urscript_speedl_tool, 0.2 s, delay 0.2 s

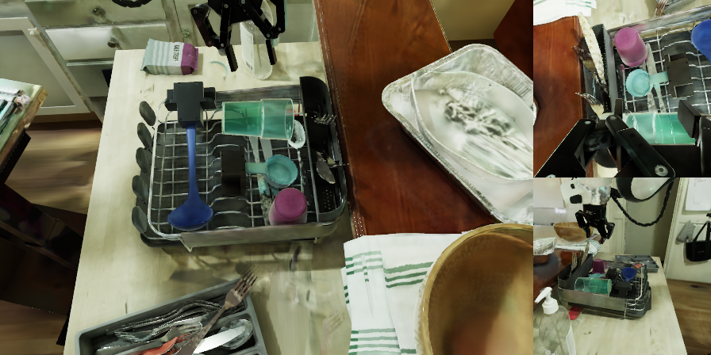R -22 440 434, 23 85 -47, -96 28 5, 57. Camera 752, 0 89 46, 100 0 0

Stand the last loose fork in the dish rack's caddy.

speedl(in_tool([0.007, 0.010, -0.010, -0.02, -0.03, 0.03]), a=5)
rq_move(73)
